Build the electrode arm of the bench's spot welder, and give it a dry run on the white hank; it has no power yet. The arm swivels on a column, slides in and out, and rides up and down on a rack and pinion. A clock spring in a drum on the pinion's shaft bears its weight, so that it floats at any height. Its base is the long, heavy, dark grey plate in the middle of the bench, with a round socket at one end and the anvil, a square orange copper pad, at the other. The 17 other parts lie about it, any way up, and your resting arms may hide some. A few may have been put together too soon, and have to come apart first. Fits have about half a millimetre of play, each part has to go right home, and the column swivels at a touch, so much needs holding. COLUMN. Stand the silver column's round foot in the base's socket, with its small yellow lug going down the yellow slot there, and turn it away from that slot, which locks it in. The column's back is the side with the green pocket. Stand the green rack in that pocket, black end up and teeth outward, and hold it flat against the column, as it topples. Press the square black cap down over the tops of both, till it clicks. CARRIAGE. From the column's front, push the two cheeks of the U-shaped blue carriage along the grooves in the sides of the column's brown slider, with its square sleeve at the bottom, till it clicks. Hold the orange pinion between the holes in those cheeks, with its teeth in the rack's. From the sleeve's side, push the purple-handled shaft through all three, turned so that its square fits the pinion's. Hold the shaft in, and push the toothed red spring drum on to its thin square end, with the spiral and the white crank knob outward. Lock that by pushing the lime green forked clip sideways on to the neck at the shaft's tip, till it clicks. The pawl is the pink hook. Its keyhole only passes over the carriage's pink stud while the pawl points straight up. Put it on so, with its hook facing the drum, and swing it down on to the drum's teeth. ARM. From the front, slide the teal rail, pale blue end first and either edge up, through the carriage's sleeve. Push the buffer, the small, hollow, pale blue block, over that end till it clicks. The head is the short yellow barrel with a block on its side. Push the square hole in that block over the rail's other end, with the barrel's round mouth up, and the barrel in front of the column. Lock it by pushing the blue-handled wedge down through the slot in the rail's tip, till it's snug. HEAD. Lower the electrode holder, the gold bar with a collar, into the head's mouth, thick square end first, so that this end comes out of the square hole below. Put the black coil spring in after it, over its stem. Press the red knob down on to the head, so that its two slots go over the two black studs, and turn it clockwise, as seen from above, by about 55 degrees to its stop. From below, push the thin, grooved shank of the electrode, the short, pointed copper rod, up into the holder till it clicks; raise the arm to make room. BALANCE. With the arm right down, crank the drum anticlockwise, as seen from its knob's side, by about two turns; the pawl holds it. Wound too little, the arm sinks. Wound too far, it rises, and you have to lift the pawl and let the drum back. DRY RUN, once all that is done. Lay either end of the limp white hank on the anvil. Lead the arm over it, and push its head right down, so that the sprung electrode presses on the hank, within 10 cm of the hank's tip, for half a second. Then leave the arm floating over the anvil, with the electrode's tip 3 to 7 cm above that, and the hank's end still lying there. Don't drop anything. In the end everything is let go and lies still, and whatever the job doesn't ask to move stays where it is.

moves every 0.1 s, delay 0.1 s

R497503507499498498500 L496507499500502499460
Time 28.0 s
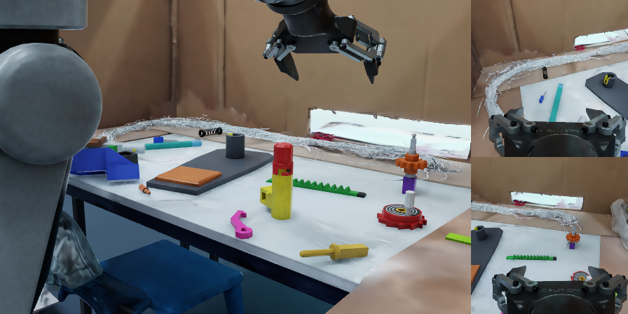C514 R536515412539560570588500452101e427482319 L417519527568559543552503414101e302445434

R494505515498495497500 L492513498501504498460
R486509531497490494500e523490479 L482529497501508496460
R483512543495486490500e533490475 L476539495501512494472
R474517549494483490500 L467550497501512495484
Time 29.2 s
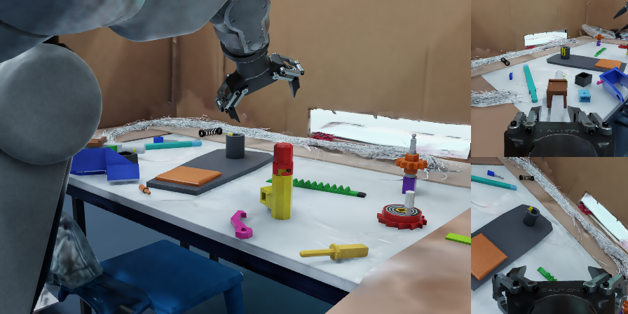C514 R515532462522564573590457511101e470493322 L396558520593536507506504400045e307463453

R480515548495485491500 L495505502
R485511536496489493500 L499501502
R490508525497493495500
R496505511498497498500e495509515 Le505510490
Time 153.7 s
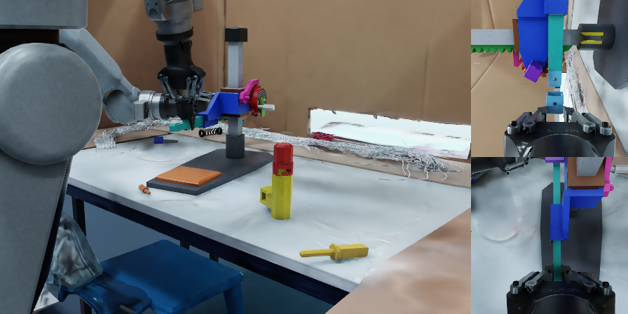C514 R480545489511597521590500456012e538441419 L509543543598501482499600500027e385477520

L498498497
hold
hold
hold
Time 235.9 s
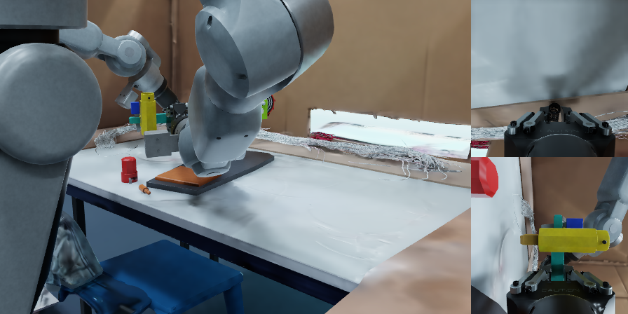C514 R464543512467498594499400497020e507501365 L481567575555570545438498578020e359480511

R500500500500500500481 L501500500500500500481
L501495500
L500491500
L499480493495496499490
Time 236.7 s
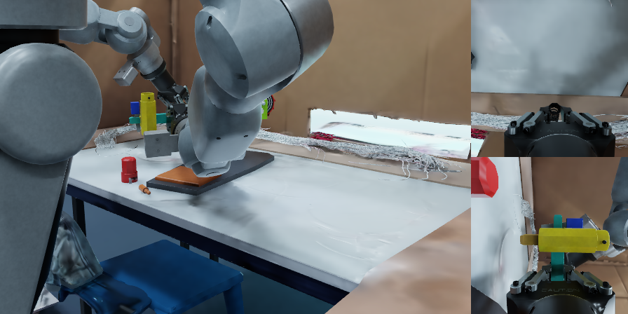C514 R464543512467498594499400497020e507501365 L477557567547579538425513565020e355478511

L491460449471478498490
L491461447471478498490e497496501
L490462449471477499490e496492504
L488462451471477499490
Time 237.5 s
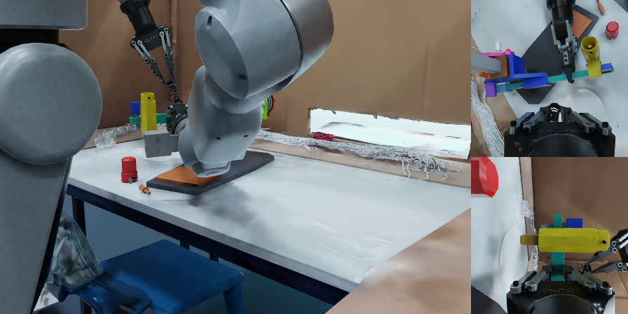C514 R464543512467498594499400498020e507501365 L467528523540591486410535474020e349477509

L483467453471477501490
L487469453472479500490
L488471456474479499490e465479485
L491485470482485500490e471478489
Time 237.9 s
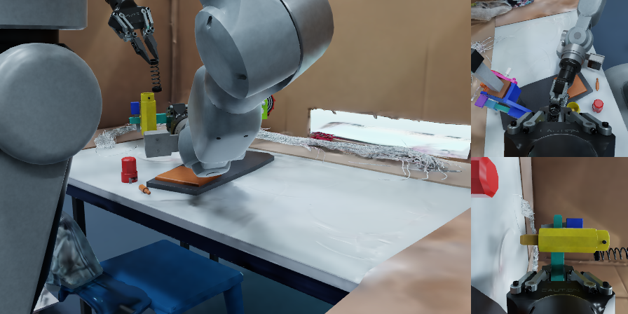C514 R464543512467498594499400498020e507501365 L461515502550578463427514433020e337470505

L492498482490492501490
L497504490495496500490
L499506497
L500503500
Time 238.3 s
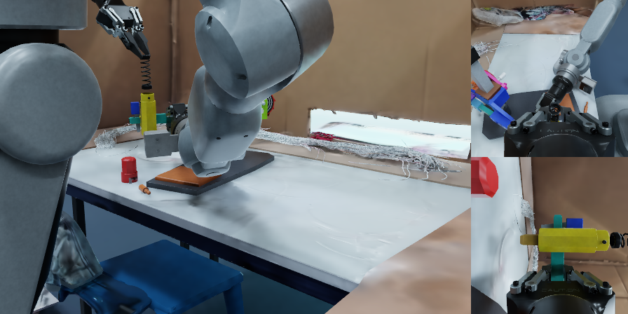C514 R464543512467498594499400498020e507501365 L459514496554573458435504424020e330465502

Le499495502
Le499495502
hold
hold
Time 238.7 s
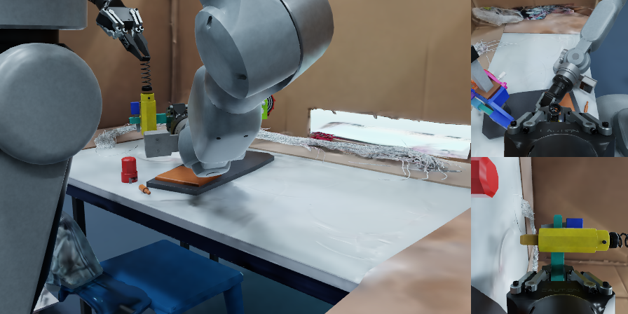C514 R464543512467498594499400498020e507501365 L458515495554573458435504424020e329464502

hold
L501501500
L502502499499500501490
L502503499
L500504500
L500505500e499494503
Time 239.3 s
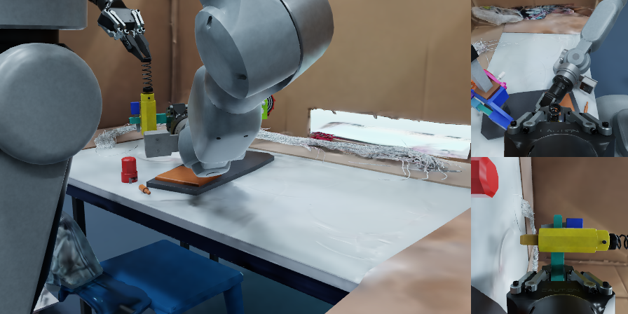C514 R464543512467498594499400498020e507501365 L459515495553573458435503424020e330464503

L500505500e499493504
L499504501
L499504501
L499503501
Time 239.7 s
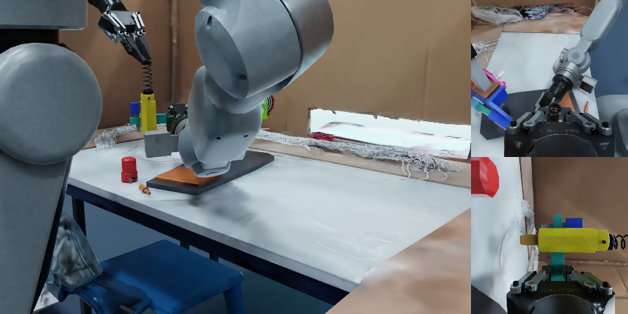C514 R464543512467498594499400498020e507501365 L459517495553573457435503424020e330463503

L499502501
L499502501
L499502501
L499502501
L499502501
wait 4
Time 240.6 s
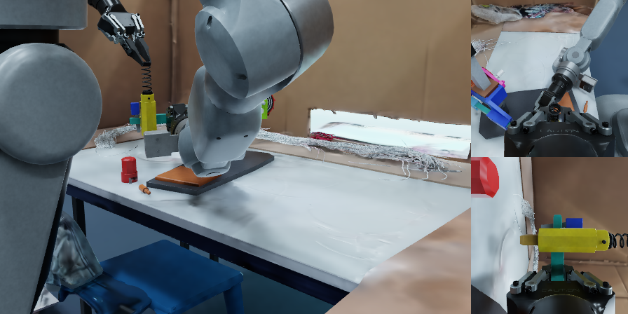C514 R464543512467498594499400498020e506501365 L459517495553573457435503424020e330463503

hold
L500502501
L500504502
L501506501
L501506500
L501505499
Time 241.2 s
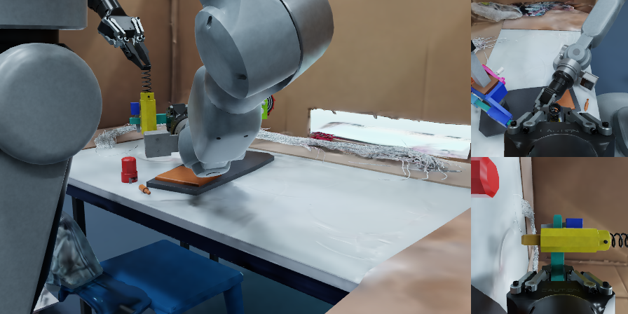C514 R464543512467498594499400498020e506501365 L459519496553573458435503424020e330463503

L501503499
L501502499e500495503
L501501499e500494503
hold
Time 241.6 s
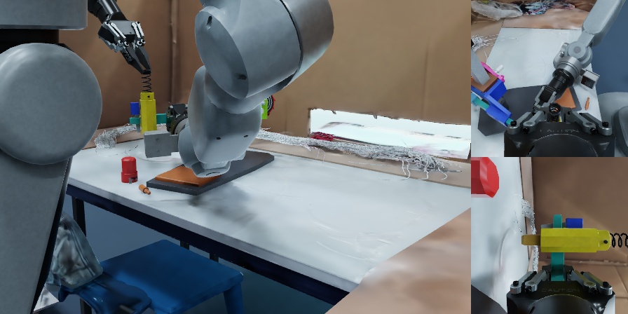C514 R464543512467498594499400498020e506501365 L459521496553574458435503424020e330463503

hold
L501498499
L501498499
L501498499
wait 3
L501503500499499500490
L501506500
L500510501
L499511502499500500490
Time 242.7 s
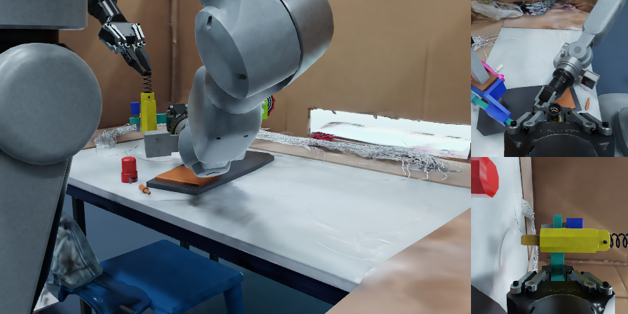C514 R464543512467498594499400498020e506501365 L459522496553573457436502423020e330463503

L500512502498500500490
L500512502
L499511502499499500490
L499510502
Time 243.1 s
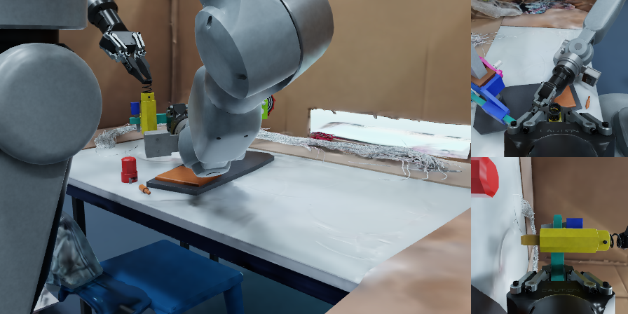C514 R464543512467498594499400498020e506501365 L459527496554572456436501424020e330465503

L500509502
L500507501
L499504501
L499502501
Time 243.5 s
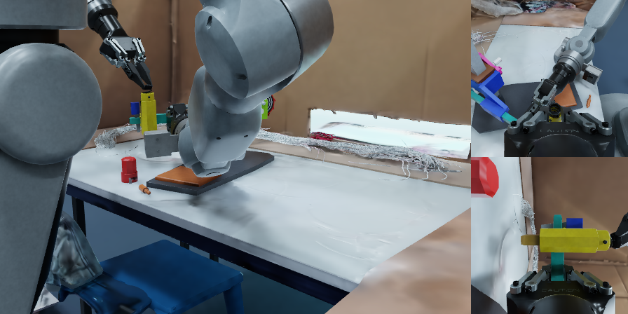C514 R464543512467498594499400498020e506501365 L459529496554572456436501423020e330466502

L499502501
L499502501
L499502501
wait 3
L500500501499500500514
L500500501499500500513
L500500500500500500511
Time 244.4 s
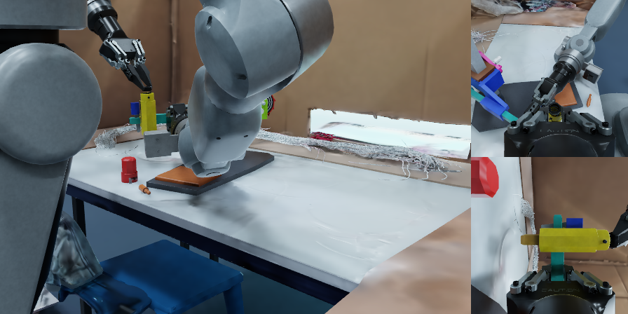C514 R464543512467498594499400498020e506501365 L459530497554572456437501423029e330466502

L501499497
L500499497
hold
hold
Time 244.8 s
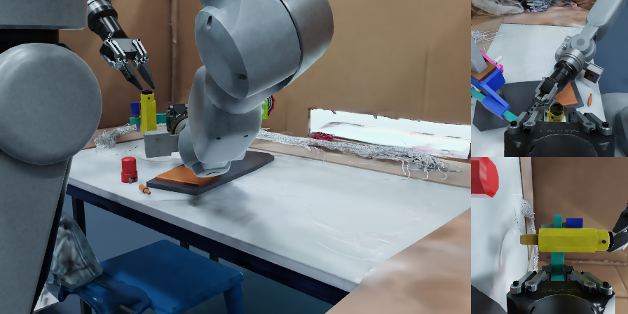C514 R464543512467498594499400498020e506501365 L459530497554572456436501423032e330465502

L498497501
L496494503
L490494500502498501500
L485496495503495502500
L482509482506492503515
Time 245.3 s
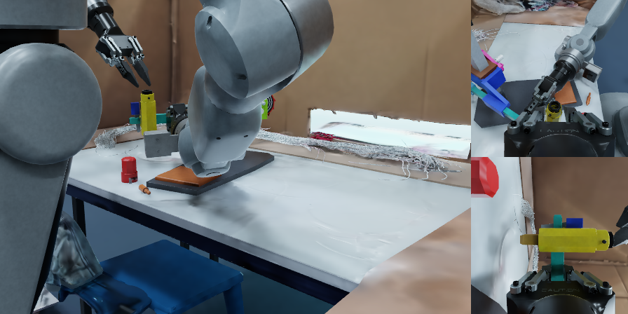C514 R464543512467498594499400498020e506501365 L456528497555573458438501421032e327461501

L481521473509490504515
L483533465506493503510
L486540468504497501500
L488546473497498498500
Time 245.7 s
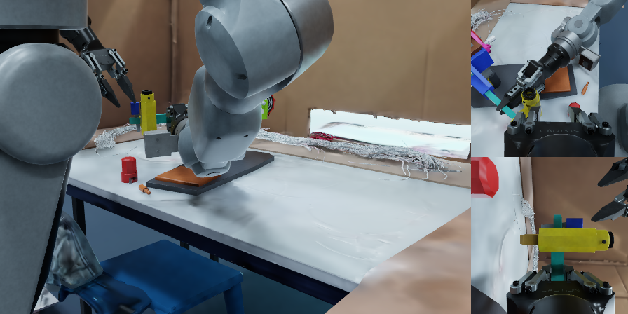C514 R464543512467498594499400498020e506501365 L449539489556579473448507415046e319453496

L490545477491498495500
L490538489491497497500
L491528494492497498500
L496513498496498499500
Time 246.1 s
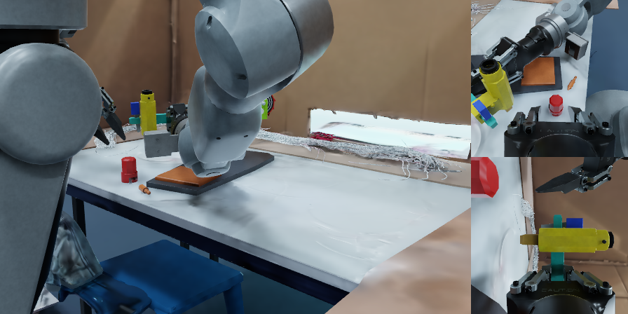C514 R464543512467498594499400498020e506501365 L446554480561572467451502413046e317459490

L497507500
hold
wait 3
L505506497500500499500
L510512494499500498500
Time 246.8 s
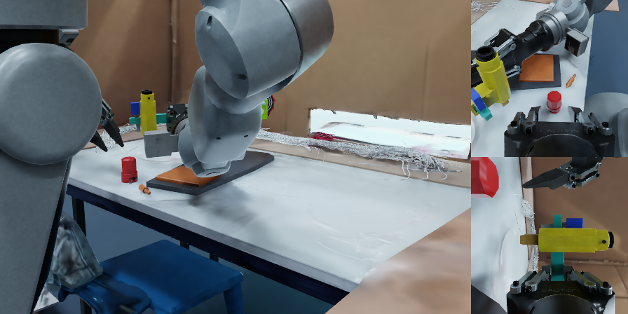C514 R464543512467498594499400498020e506501365 L446557479562571466452500412046e318463488

L513515491
L514517492499500499500
L513515492
L511513494
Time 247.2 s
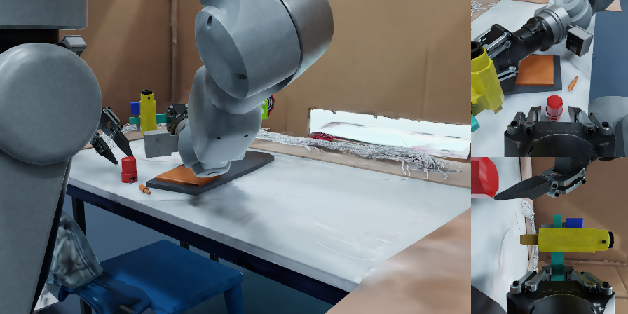C514 R464543512467498594499400498020e506501365 L451563476563569465452500412046e321470485

L507509497
L504506497
L502503499500500500460
L501501500500500500460
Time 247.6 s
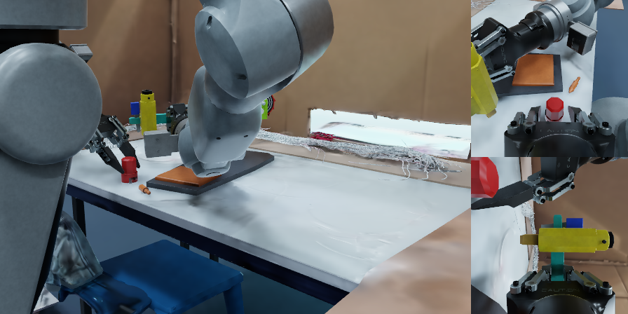C514 R464543512467498594499400498020e506501365 L454566474563569465452499412041e323475484

L500500501500500500465
L500500500500501500474
L500500500500501500474
L500500500500500500474
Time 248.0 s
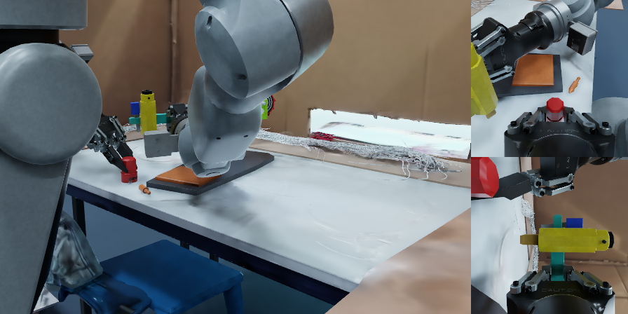C514 R464543512467498594499400498020e506501365 L454566474563569464451499413027e323475484

L500496500
L500492500
L501478503
L501467504
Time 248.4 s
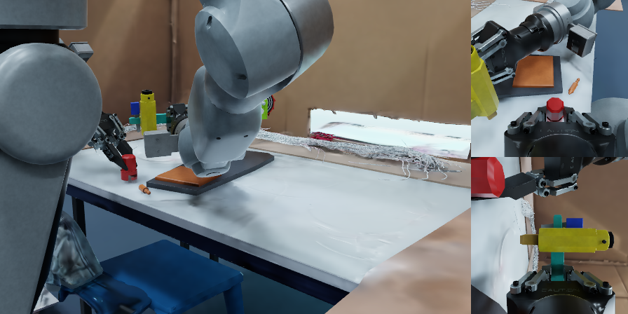C514 R464543512467498594499400498020e506501365 L454564474563569464452499412027e323474485

L503452509501499500490
L504445510
L507439513502499499490
L505438513502499499490
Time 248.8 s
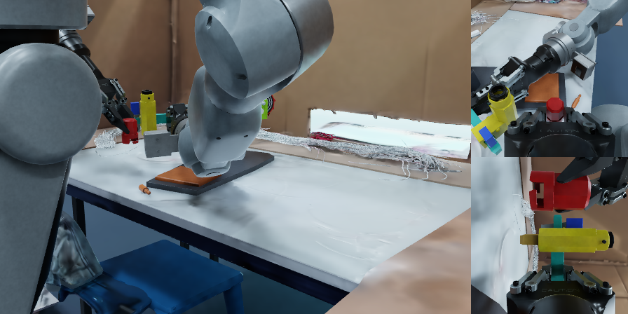C514 R464543512467498594499400498020e506501365 L454545479563570466454499411027e320464489

L506440516502499499490
L506444518502499499490e498474513
L508461524502499500490
L509477531502499500490
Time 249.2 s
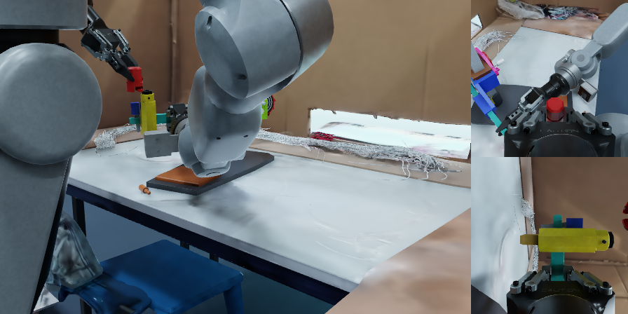C514 R464543512467498594499400498020e506501365 L457521487564570469456501410027e319454495

L507497528
L505512523500498500490e507501509
L502514511e505499507
L499511505
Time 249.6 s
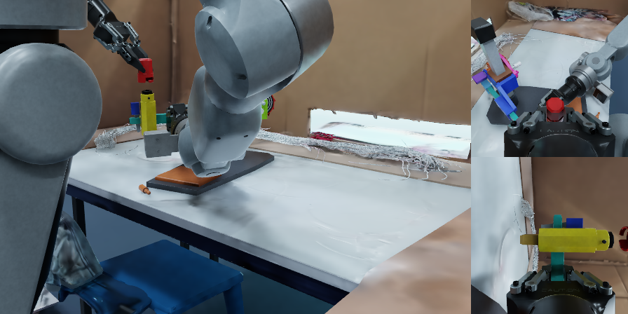C514 R464543512467498594499400498020e506501365 L459522496565570471458502409027e321454498

L500504501
hold
hold
hold
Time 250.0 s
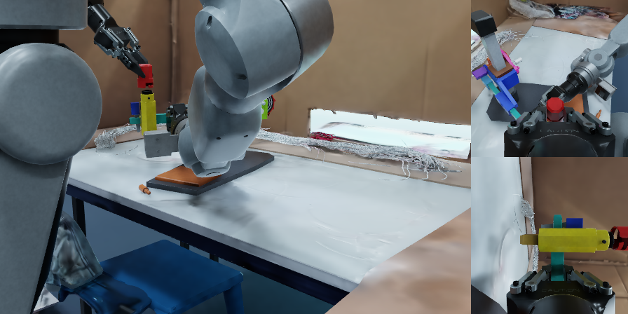C514 R464543512467498594499400498020e506501365 L459523496565570471458501409027e321454499

L501500499501501500490
L502501498502501500490
L502504497
L502506497501501499490
L501507498e501496504
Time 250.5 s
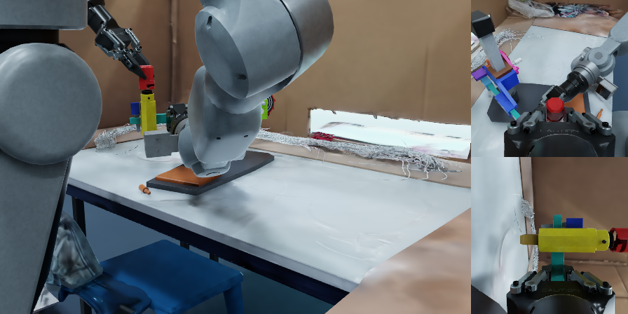C514 R464543512467498594499400498020e506501365 L460525496565571472457504410027e322455499

L500506500e501495505
L499505501
L499504501
L500503500
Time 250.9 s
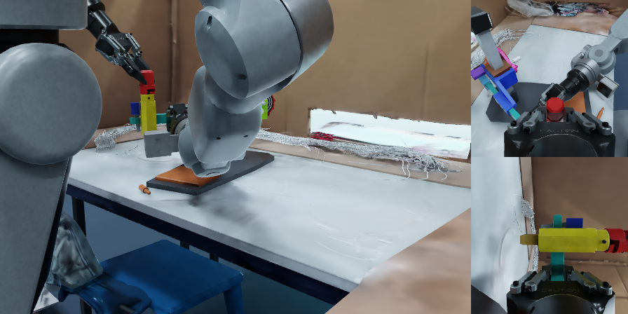C514 R464543512467498594499400498020e506501365 L460526496565570472457504410027e322454500

L499503500
L499503501
hold
Le501496503
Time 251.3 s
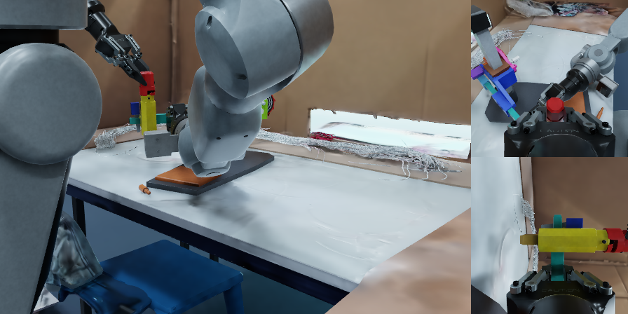C514 R464543512467498594499400498020e506501365 L460527496565570471456504410027e322454500

Le501496503
hold
hold
hold
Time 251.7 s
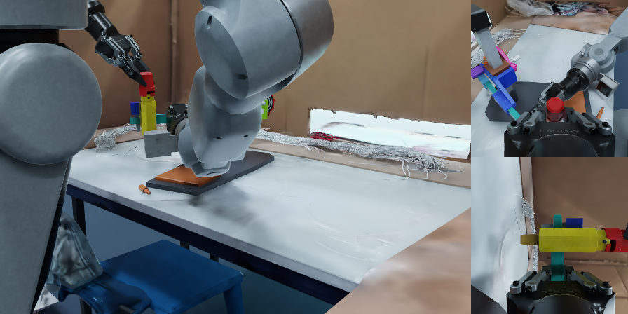C514 R464543512467498594499400498020e506501365 L460527496565570472457504410027e322454500

L500503500
L500505501
L500507501
L500506500
L500506501
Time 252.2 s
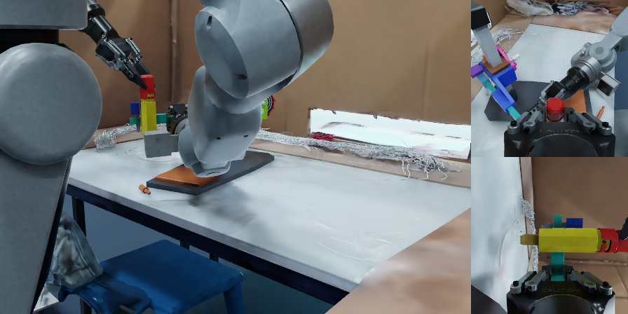C514 R464543512467498594499400498020e506501365 L460529496565570471456504410027e322455500

L500506502
L500505502
L499503502
L499502502e500496503
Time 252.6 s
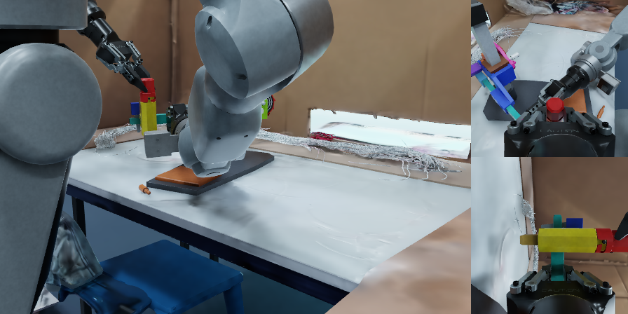C514 R464543512467498594499400498020e506501365 L460530496565570471456504410027e323456500

L499502502
L499502501
L499502501
L499502501
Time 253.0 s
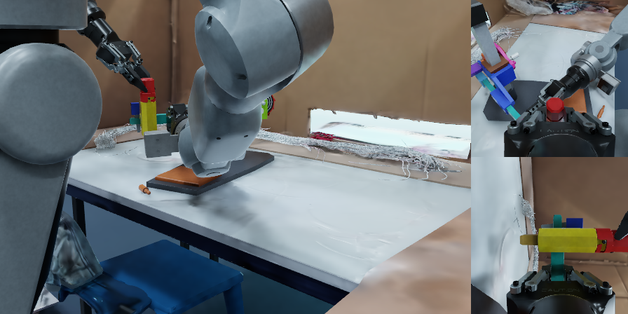C514 R464543512467498594499400498020e506501365 L460530496565570471456504410027e323456500

L499502501
L499502501
L499502501
L499502501
L499502501
L499502501
L499502501500505501490
L499502501500510501490
L499502501500518501490
L499502500500525501490
L500502501500529502490
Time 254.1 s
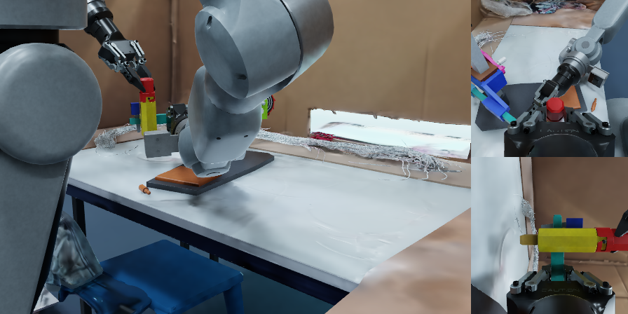C514 R464543512467498594499400498020e506501365 L460530495557571458438504422027e329461503

L500502501500531502490
L500502501500531502490
L499502501500531502490
L499502501500529502490e550479537
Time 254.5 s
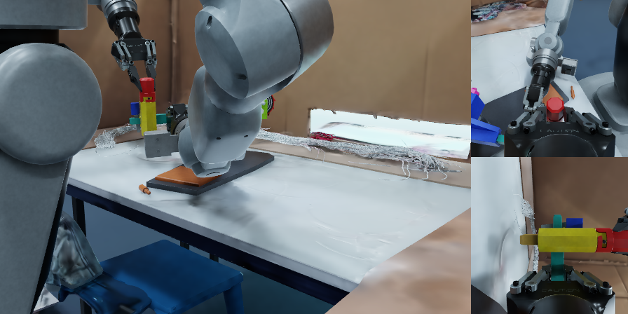C514 R464543512467498594499400498020e507501365 L459530494530572438409502458027e349470513

L500502501500528502490e548449547
L498503502500521502490
L499503502500514502490
L500502502500506501490
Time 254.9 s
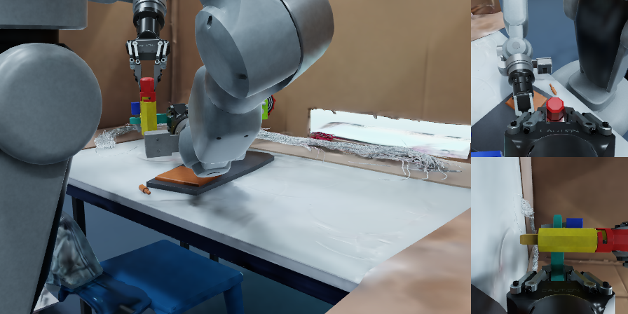C514 R464543512467498595499400498020e507501365 L458530493503572431400500495027e366459526

L500502502
L500502501
L500502501
L500502501
L500502501
L500501501
L500501501
L500502501
L500502501
L500501501
L500501501
L500502501
L500502501501500499514
L500501501501500499513
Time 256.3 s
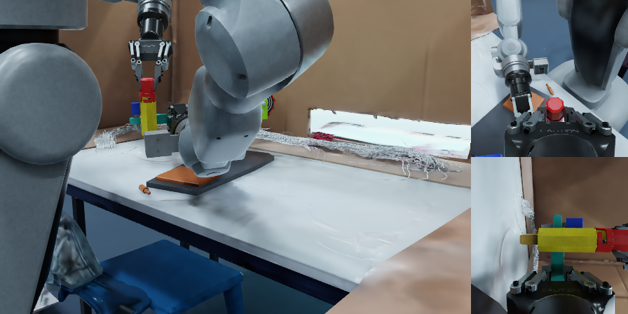C514 R464543512467498595499400498020e507501365 L458531493502572431400499496028e369456528

L500501501501500499510
hold
hold
hold
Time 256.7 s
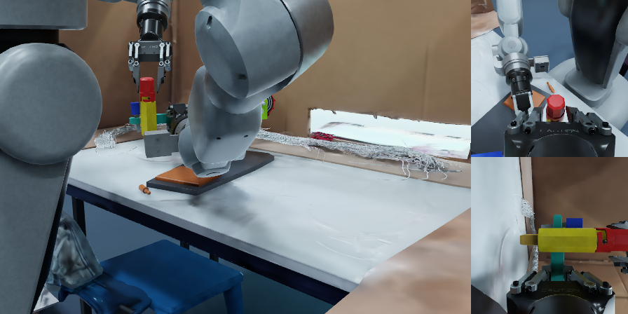C514 R464543512467498594499400498020e506501365 L458531494503573431400500496038e368456528

hold
R500501500500500500514
R500501500500500500513
R500501500500500499510
R504504499
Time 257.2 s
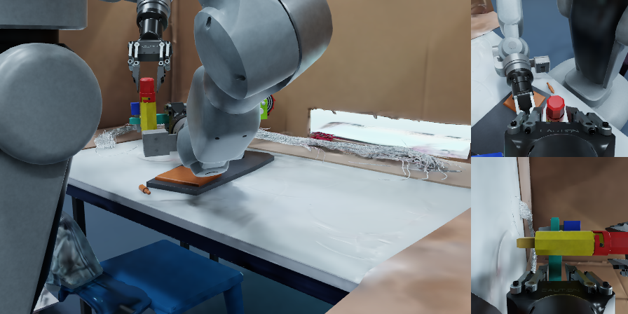C514 R463542512467497594500400497030e506501365 L458531494503573432400500496038e368456528

R505504499
R503503500
R502502500
R503501496 L500497503
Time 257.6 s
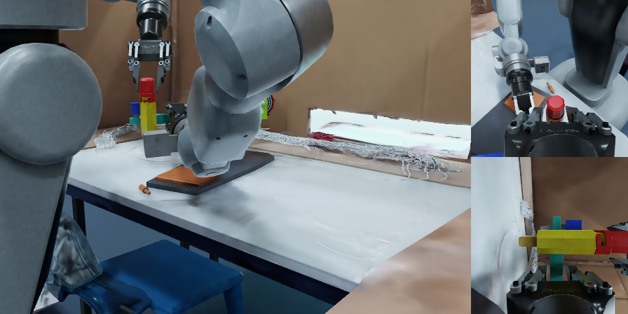C514 R464543512467498594499400497031e507501365 L458531494503573431400500496038e368456528

R504501491 L500494506
R505501482500499499500 L500489513e502482506
R506501475500498498500 L499486518500500499500e501476507
R504504465500494487492 L500492522504497491500
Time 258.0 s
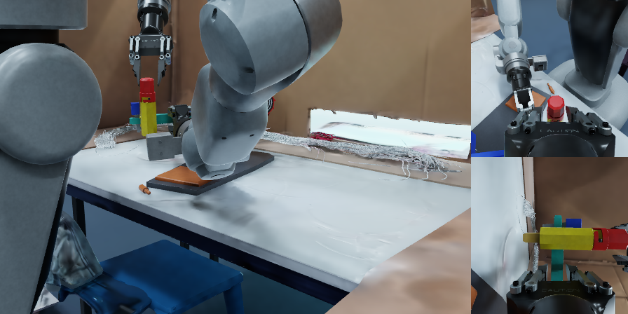C514 R467543506466499594496400497031e510497360 L459526497504572431400502497038e366451528

R499507459501489477492 L501498522506494484500
R498508455501485467494 L501505521508493476500
R496509453501481460500 L504510519511492469500
R495507451502480458500 L500514516511491467500
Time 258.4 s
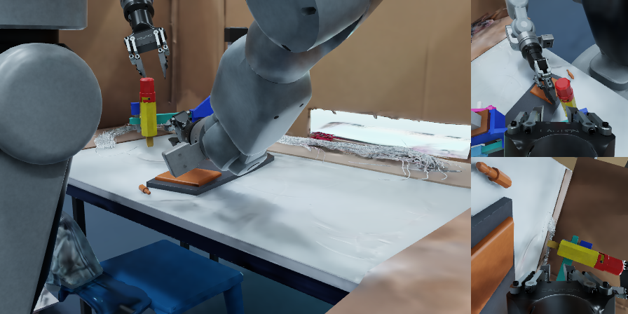C514 R466550486450519585452413491023e520486351 L462528509538573443408538488038e351446524

R495507451502480458500 L501514513511491467500
R492507451502480458500 L500518507510491467500
R491506451502479458500e511468478 L500520503511491465500
R490506452501480461500e506473479 L498524499512490462500e485514484
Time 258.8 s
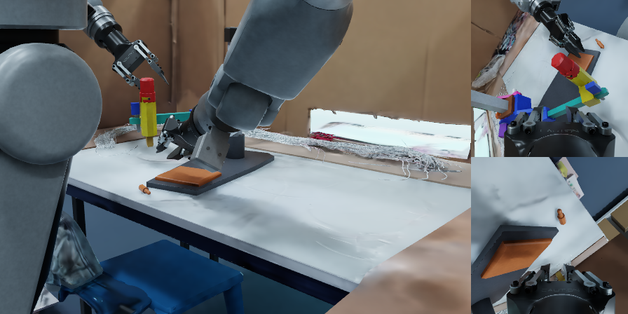C514 R466555468449547572416453472023e529472343 L465532514570558459432572487038e336445516

R491505455501482463500 L496527499514489458500e495531487
R490503467501486474500 L494529496514489456500e506549487
R491499478501491484500 L493529492515490454500e517569483
R497500490500496492500 L489526489513492462500e520566482
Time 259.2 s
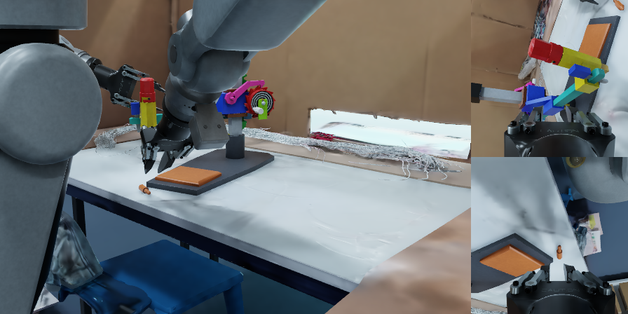C514 R465559452462568562413496451023e530464337 L467538517593527477470595493038e335454512

R496499496 L488523489510494472500e519557482
R498499500 L491518495504497488500e511530489
R498499500 L497508505
L499501505
